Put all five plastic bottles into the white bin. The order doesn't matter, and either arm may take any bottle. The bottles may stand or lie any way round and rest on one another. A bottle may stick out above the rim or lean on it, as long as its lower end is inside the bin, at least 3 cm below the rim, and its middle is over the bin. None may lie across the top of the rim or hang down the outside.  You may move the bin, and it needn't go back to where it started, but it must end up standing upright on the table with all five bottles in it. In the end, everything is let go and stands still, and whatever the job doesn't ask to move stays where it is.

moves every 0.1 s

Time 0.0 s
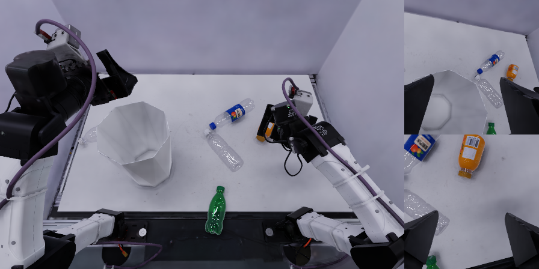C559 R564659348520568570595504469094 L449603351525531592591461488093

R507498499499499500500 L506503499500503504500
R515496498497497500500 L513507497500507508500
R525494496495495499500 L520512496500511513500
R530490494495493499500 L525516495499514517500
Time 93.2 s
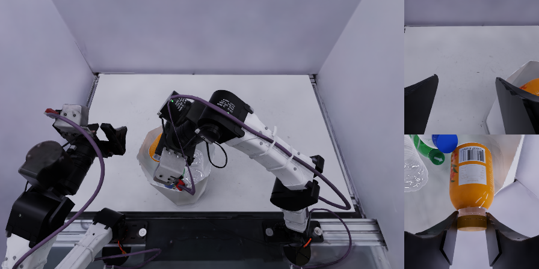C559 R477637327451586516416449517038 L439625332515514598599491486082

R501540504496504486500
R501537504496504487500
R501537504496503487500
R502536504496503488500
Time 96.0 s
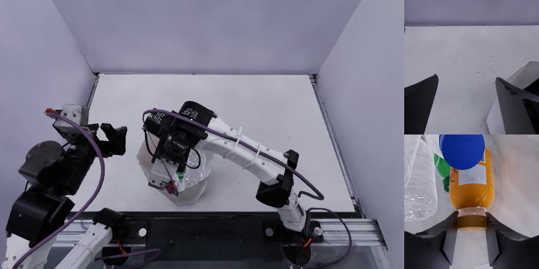C559 R476656329471595511408469523038 L439625332515514598599491486082

R501494500
R501495500
hold
R499502500
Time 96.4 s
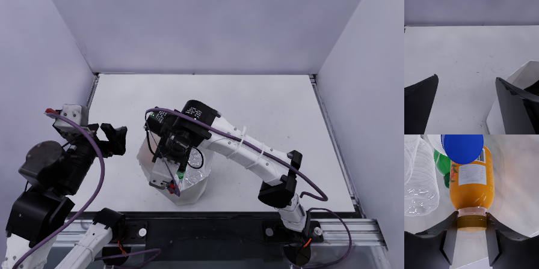C559 R477654328469594511408467523038 L439625332515514598599491486082

R499503500
R499502501
R499502501
R498502501
R498502501
R499504502498501499500
R499507503497502499500
R499507503497503499500
R499510503496503499500
R498512503495504499500
R498513504494504499500
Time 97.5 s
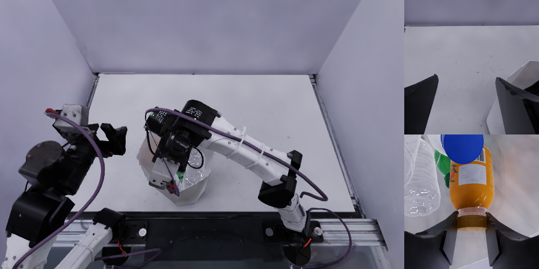C559 R477655328469594511409467524038 L439625332515514598599491486082

R498516505493505499500
R498518505492505499500
R497518505492504499500
R496520504492504498500
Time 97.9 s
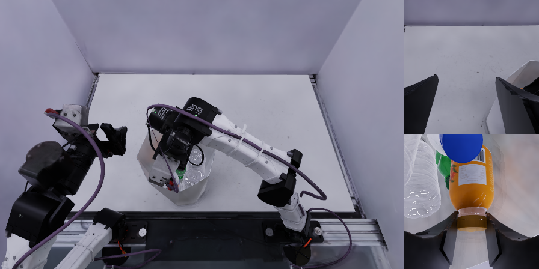C559 R478655330469595509410468529038 L439625332515514598599491486082

R496521504491504498500
R496520503492504498500
R496515503493503499500
R497511502495502499500
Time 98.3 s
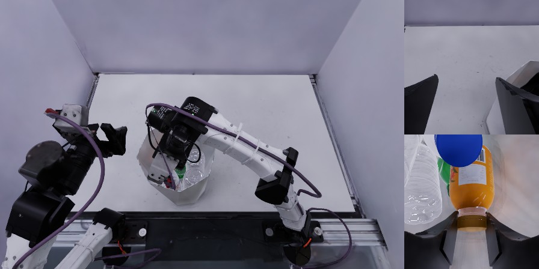C559 R477658330470595506410470532038 L439625332515514598599491486082

R497509501496502499500
R497509501496502499500
R497509501496501499500
R497508501496501499500
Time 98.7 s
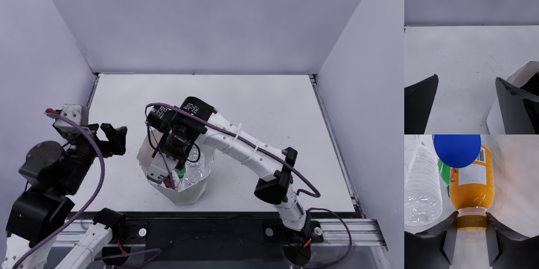C559 R477659330470595505410470533038 L439625332515514598599491486082

R498508501497501499500
R499505500
R501501499
hold
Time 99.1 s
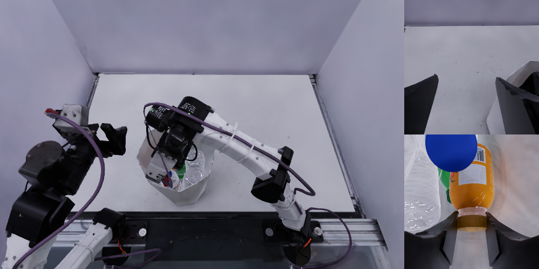C559 R476661331471596503410472534038 L439625332515514598599491486082

hold
hold
hold
hold
R500500500500500500519
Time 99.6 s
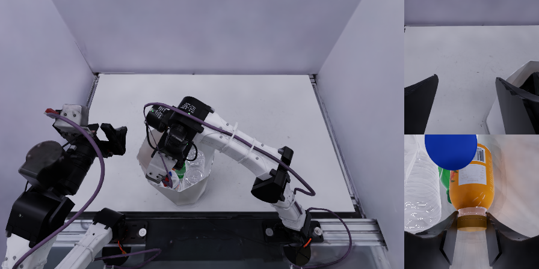C559 R477661331471596503410472534039 L439625332515514598599491486082

R500500500500500500519
R500500500500500501515
hold
hold
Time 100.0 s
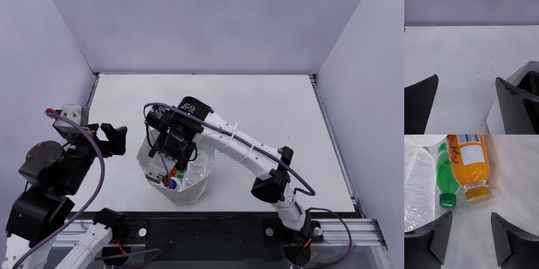C559 R477661330471596503410472535056 L439625332515514598599491486082

hold
R499497500
R500496500
R500495500
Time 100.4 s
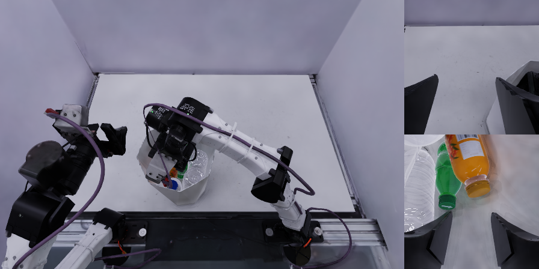C559 R476662331472596503410473535056 L439625332515514598599491486082

R501483499503500504500
R502469498506501507500
R505450495509501511500
R508435494512501515500
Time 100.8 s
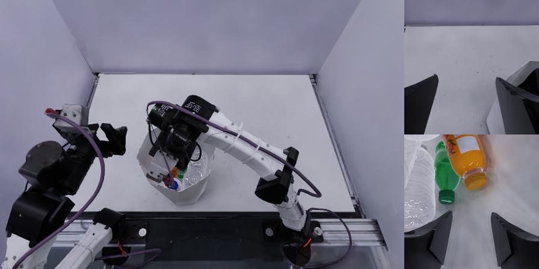C559 R477656330466594505412467535056 L439625332515514598599491486082

R511425494514501518500
R513422491515501518500
R513424489515501518500
R513428488515502517500
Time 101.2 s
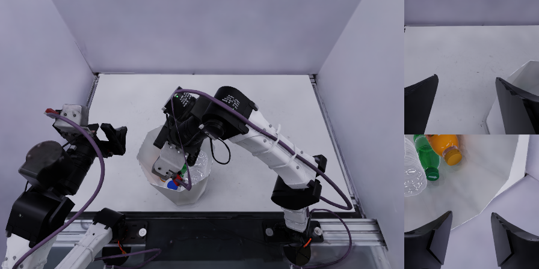C559 R481633327448584517421445529056 L439625332515514598599491486082

R521442485513503513500
R527450484511503510500
R533461484508503507500
R534470485506503505500
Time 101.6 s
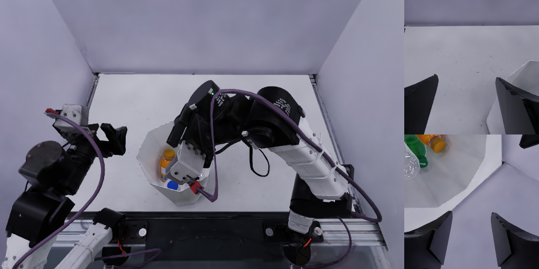C559 R488617322438575524429433524056 L439625332515514598599491486082

R536483486503502502500
R534492487502501501500
R524497492
R519496495501500501500
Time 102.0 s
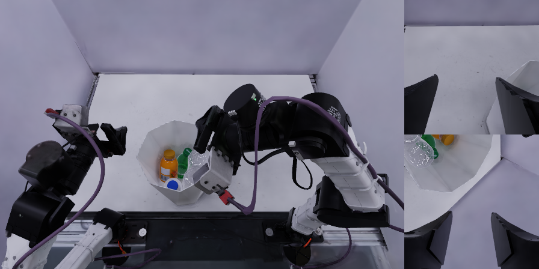C559 R500612317435572525432431523056 L439625332515514598599491486082

R513495498501500502500
R511500498500499501500
R510500498
R508497498500498502500
